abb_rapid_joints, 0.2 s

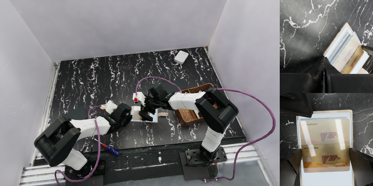R joints 37 100 50 -1 -30 -32, 272 -15 30, 12 72 -68, 99 -17 0, 85. L joints -48 89 34 1 -21 -84, 256 66 18, 63 -18 -75, 49 -66 57, 0. Camera -143 26 891, 54 -4 -84, -10 -99 -2
T_ROB_R: MoveAbsJ [37.2,100.0,49.8,-1.5,-30.4,-32.1], vmax, fine, tool0;
T_ROB_R: g_MoveTo 84.6;
T_ROB_L: MoveAbsJ [-47.6,88.7,34.2,1.3,-20.7,-83.6], vmax, fine, tool0;
T_ROB_L: g_MoveTo 0.0;

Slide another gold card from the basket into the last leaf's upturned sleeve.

T_ROB_R: MoveAbsJ [36.8,99.7,49.0,-0.8,-31.1,-32.2], vmax, fine, tool0;
T_ROB_R: g_MoveTo 80.5;
T_ROB_L: MoveAbsJ [-47.5,88.9,33.3,0.1,-20.9,-83.3], vmax, fine, tool0;
